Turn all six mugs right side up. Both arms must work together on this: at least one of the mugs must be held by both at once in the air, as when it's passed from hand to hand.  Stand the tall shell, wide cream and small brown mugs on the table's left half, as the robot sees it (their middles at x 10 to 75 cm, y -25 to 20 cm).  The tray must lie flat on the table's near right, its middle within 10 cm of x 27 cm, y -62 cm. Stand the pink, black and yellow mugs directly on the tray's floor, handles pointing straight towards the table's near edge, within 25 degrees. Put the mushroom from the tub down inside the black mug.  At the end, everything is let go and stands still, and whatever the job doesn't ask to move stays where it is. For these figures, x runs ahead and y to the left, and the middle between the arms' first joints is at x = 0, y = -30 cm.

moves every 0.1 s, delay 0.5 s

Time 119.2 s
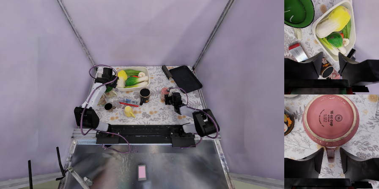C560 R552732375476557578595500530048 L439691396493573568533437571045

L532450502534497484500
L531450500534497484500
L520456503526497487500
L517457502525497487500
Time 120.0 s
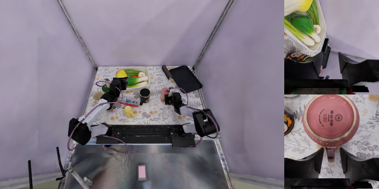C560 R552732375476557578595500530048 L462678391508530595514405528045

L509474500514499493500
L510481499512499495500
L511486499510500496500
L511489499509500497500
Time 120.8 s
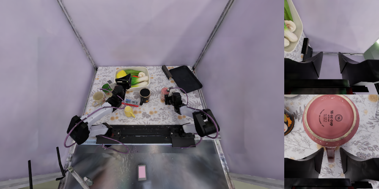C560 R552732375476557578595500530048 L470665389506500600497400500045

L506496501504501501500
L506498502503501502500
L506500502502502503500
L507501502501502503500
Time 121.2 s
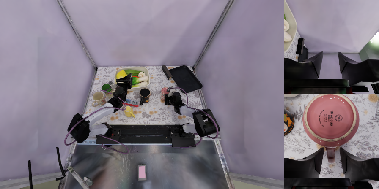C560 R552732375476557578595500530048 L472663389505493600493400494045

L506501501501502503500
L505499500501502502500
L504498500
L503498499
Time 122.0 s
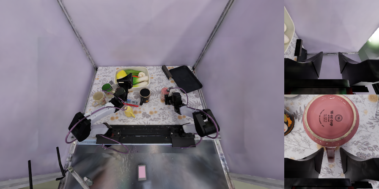C560 R552732375476557578595500530048 L472662389504490599494401490045

hold
hold
R500500500501500500460 L512502492499504500500
R500500500500500500460 L525506484498508501500
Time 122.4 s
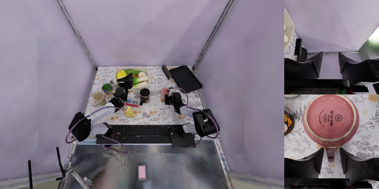C560 R552732375476557578595500530048 L473662389506490599495401490045

R500500500500500500464 L534510478498511502500
R500501500500501501487 L536514476497511502500
R500500500500501501487 L534518477496511503500
R500500500500501501487 L533521478496510504500
L529522480496509504500
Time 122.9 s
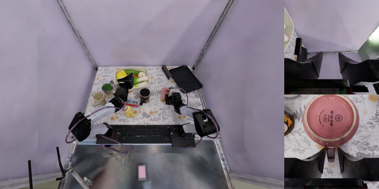C560 R552732375475557578595500530025 L475662388508490599495401490045

L527521482496508504500
R499486504502500501490 L516517489496505503500
R499471508504500501490 L506512495497502502500
R498467509505500501490 L499509500
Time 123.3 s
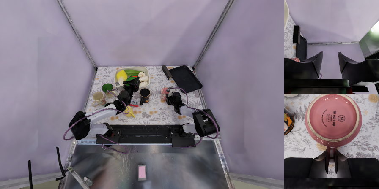C560 R552732375475557578595499530014 L488663380522491597494401492045

R497454511506500502490 L498508501
R495442515509500503490 L497508501
R494431517511500504490 L497508502
R494436517512500504490 L497508501
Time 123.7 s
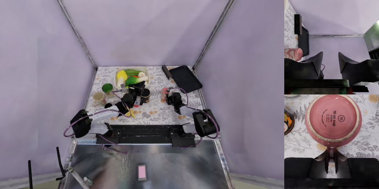C560 R552732375475558578595499530014 L496667374531493595496400494045

R490438512506501509490 L498507501
R487442506500502514490 L498505500
R487453505499502514490 L499502500
R484451503498503517490
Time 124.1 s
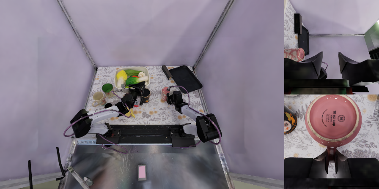C560 R553725374476561576595500530014 L497667374532494595497400494045

R482451502497503520490
R480447500494504523490
R477442502495504525490
R476442501494505526490 L499498500
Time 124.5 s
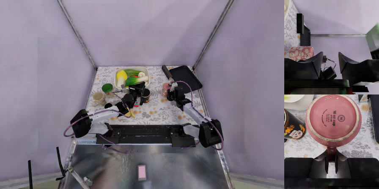C560 R551713375474560576596506528014 L497669374532496595498400496045

R476445499493505526490
R477448498491505526490
R477450498491504526490
R477451498490504526490
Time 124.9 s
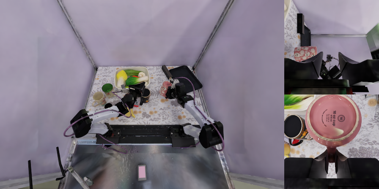C560 R547704373468563571595523521014 L497669374532496595498400497045

R477451497490504526490
R477450497490505526490
R477450497490505527490
R477449497490505527490
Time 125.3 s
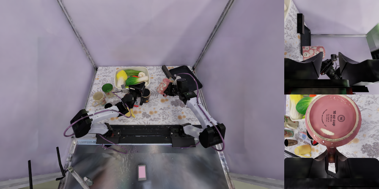C560 R541692371460563566588545511014 L497669374532496595498400497045

R477449496490504527490
R477448496490504527490
R477447496490504527490
R477447496490504527490
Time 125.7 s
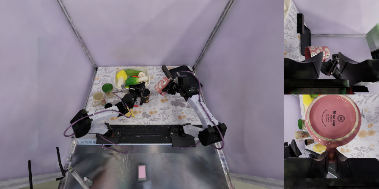C560 R536683369451563560577564496014 L497669374532496595498400497045

R477447496491504526490
R481456497495502521490
R481458497497501519490
R482460497498500517490
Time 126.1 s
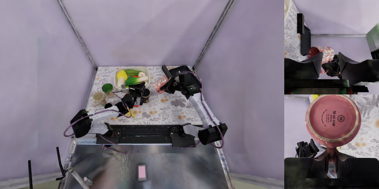C560 R531675368444561556563575481014 L497669374532496595498400497045

R483459498499499516490
R485459498501499515490
R488465499503498512490
R489469499504498511490
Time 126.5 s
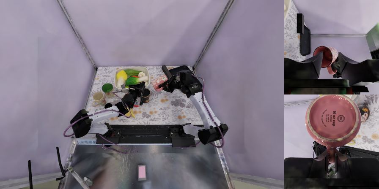C560 R527666366437556553543583463014 L497669374532496595498400497045

R488469499504497511490
R488467498504497511490
R487465498505497511490
R487463498505498512490
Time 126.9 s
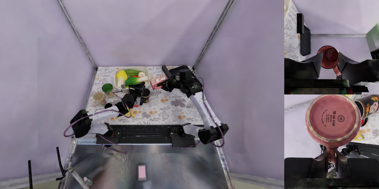C560 R524662366434554552532583454014 L497669374532496595498400497045

R489466499506497510490
R491468500508497509490
R493469501510496507490
R493469501511496506490
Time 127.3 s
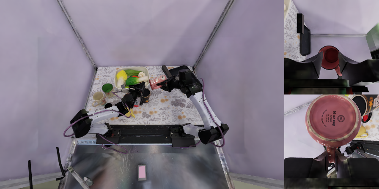C560 R523660365432553550526582448014 L497669374532496595498400497045

R493470501511495506490
R493470501512495506490
R493472501511495505490
R495479502509497504490
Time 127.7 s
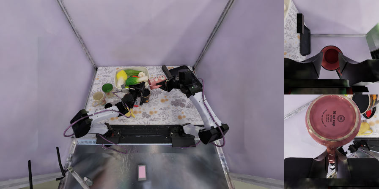C560 R521659365431553550521580444014 L497669374532496595498400497045

R497487502507498502490
R498495502504499501490
hold
R500502500
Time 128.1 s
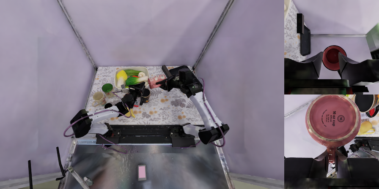C560 R521656364429550550520582447014 L497669374532496595498400497045

R501503500
R501504500
R501504500
R501504500
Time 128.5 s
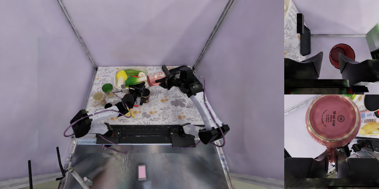C560 R520651365426544551518586452014 L497669374532496595498400497045

R501504500
R501504500
R501504500
R501503500
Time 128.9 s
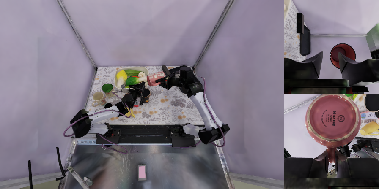C560 R519651365426543551518587454014 L497669374532496595498400497045

R501503500
R501503500
R501503500
R501503500
R501503500
R501502500
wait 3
L507498506
L514496511501501500500
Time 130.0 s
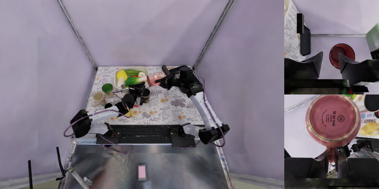C560 R519652365426544551519586453014 L497669374532496595498400497045

L515495511
L518496512
L517496509
L518496508
L517497507
L512498505
L511498504
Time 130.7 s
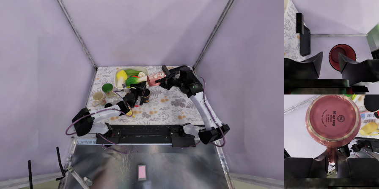C560 R519652365426544551519586453014 L499669376532496595498400496045

L512497503
L513497504
L514498505
L512499504
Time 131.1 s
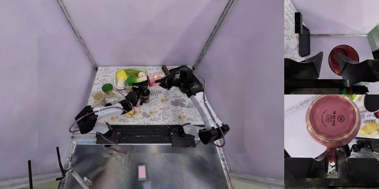C560 R519652365426544551519586453014 L503668378532496595498400496045

L509499503
L506499502
L505498502
L505498502
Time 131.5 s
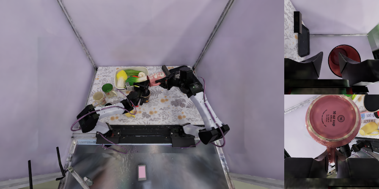C560 R520652365426544551519586453014 L505668379532495595498400496045

L505498502500500499460
L504499502500500500460
L503500501500500500465
L501498500500500499490
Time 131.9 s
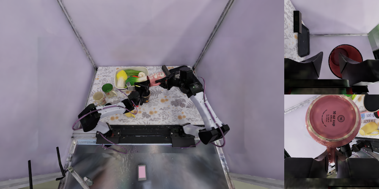C560 R520652365426544551519586453014 L506669379532496595498400496045

L500497501500500498490
L500497501500500498490
L500497501
L500497500
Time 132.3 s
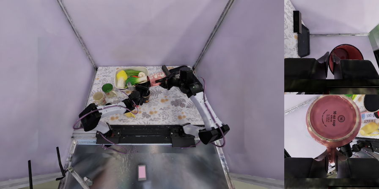C560 R520652365427544552518586452014 L507669379532496595499400496010

L500497500
L500497500
L499497500
L499497500
L500497500
L500497500
L500497500
L500497500
L500497500
L500497500
L500498500
L500498500
L500498500
L500498500
L500498500
L500498500
L500498500
L500498500
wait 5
R500505500498500499535 L499490499501500496490
R501511502496501498535 L499481499503500493490
R502514502494502497531 L498477499504500492490
R505523505488506496500 L497469498506500490492
R518519501486508496500 L496467498507500490492
R531513495486509495500 L496468497507500492492
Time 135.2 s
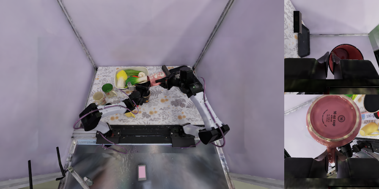C560 R520651365427544552518587453015 L508669379532496595499400496010

R542508489485509495500 L496471497507500493492
R536507492486510496500 L495472497507500494492
R533521498486505490500 L485474498507501500492
R533539507485501485500 L475475498507502506492
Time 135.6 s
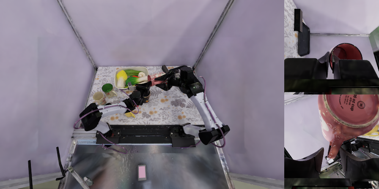C560 R519649363423540550522590462048 L508669379532498595497400499008

R530543513483501485500 L474476498507502508492
R533551517484500482500 L477478500506503513492
R531556515484498480500 L487486502505504518492
R527546509485498482500 L496495502503505519492
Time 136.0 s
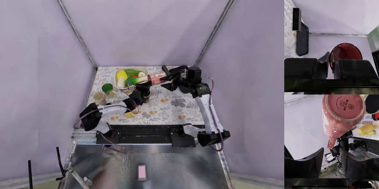C560 R527646360424540552523591465048 L509669379532497595495400499008

R531546510486498481500 L498496505503506522492
R533549510486498479500 L497493506503506523492
R530546507485500482500 L497489505504506519492
R533550508485500480487 L496487506504506520492
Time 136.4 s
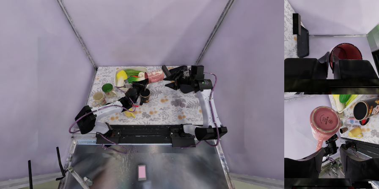C560 R534652365427549548537587468048 L502664381533497594501400496008

R536552508485499478487 L497490507504506522492
R534545506486501479490 L497492506504505520492
R537548508486500478500 L497496508503505522492
R538550506486499476500 L497503510502506524492
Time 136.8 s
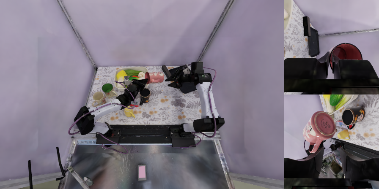C560 R540659370430558543553582476048 L501666383536507593521402499008

R535544503485501479500 L498506509501505521492
R537547505485501478500 L497507509501506523492
R539549504485500477500 L496507509501506525492
R536542501486502480500 L497502508501506521492
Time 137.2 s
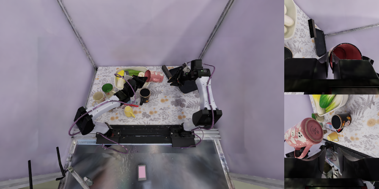C560 R546667375436566539566573484035 L500663386538513591537407497008

R538545502486502478500 L496501510502506522492
R541546502487501477500 L494503510501506523492
R537541500486502479500 L495503508502505521492
R540544504487502478500 L494505509501506522492
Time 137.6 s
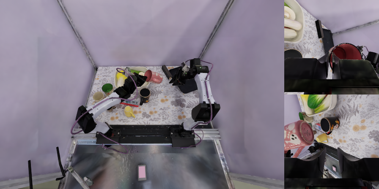C560 R551674379442573536576564492035 L499665388538521590552415498008

R542545506488501476500 L492506509501506525492
R538539503489503478500 L493504509501506522492
R541541505490502477500 L492504511501506523492
R543542505491502476500 L490506510500506525492
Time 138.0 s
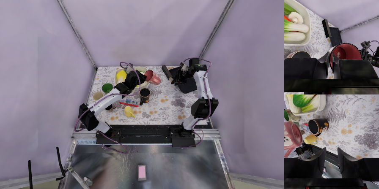C560 R557681384451580534586552501035 L499666391537530588568426497008

R539539502490503478500 L491506509500505522492
R541544503489503477500 L490507510500506524492
R544547503489502476500 L487509509499506526492
R540544499489504478500 L486508509500505524492
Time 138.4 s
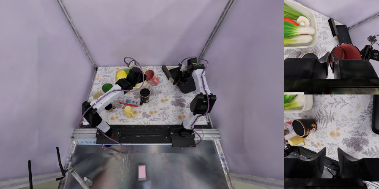C560 R564691390463587532593536510035 L498667394534540585581442495008

R542547499489503477500 L485508511500505526492
R544549499489503476500 L483509510499505528492
R541545496488504478500 L484508510499504525492
R540546495488505478500 L483508509499504525492
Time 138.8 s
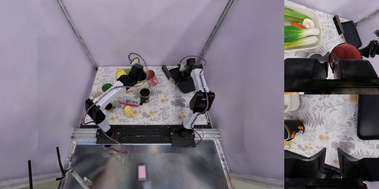C560 R571697396474590535596520520035 L498668396531547583590456491008

R539544493488505479500 L481510506499504524492
R538541491489506480500 L481509506498504524492
R536539490489507482500 L482508506499504522492
R530534485488509486500 L484508504499503519492
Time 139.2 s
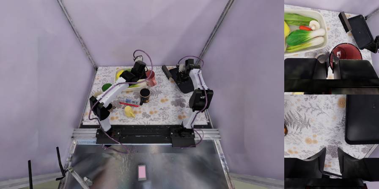C560 R577702401484591537596506527035 L498669398527552581595471488008

R528532484488510487500 L484508502499502516492
R527531482488510488500 L484507501499502514492
R526532480487510489500 L486505501500502512492
R526533479487511489500 L487504502500502512492
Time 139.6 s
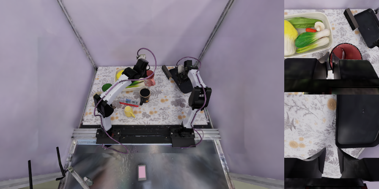C560 R583710406496592539593489535035 L497669401520557579598487484008

R525532479487511490500 L487504502500502511492
R524532478487511490500 L488504503500501511492
R524532478487511490500 L490504502500501508492
R522530477486512491500 L493503502500501506492
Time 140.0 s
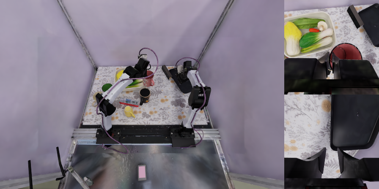C560 R586713409501591542591482538035 L496670402517559579598494483008

R521528475486513492500 L497502501500501503492
R519527474486513494500 L498502500
R519524474486514494500 L498502500
R518524473486514494500 L499502500
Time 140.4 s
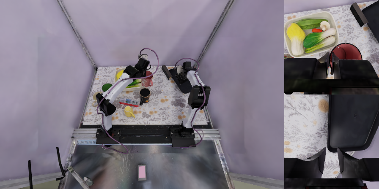C560 R588715411504590543589477540035 L494670402514560578598501482008

R518524473486514495500
R516522473487513495500
R512516476489511496500
R510508480492509497500
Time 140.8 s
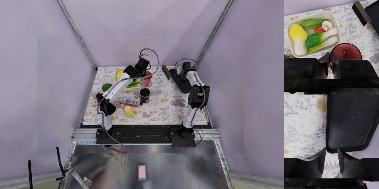C560 R589716411505590543588475541035 L493671403513561578598504481008

R507502488496506498500
R504500493498504499500
R502499497
hold
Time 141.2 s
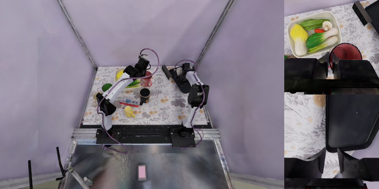C560 R591721409510592537589476538035 L493671403513561579598504481008

R499498502
R499498502
R499498503
R499498503
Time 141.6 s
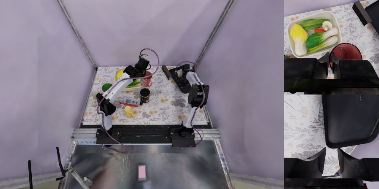C560 R593722405514594531591475533035 L493671403513561579598504481008

R499498503
R499498502
R499498502
R499498502
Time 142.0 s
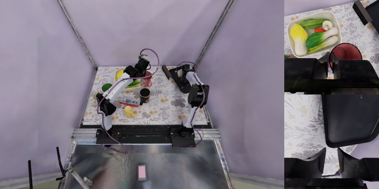C560 R593722404515594530591475533035 L492671403512561578598505481008

R499498502
R500498502
R500498502
R500498502
R500512502
R499523501
R499532500
R499527500
R500524503502500499500
R500523504
R500525502
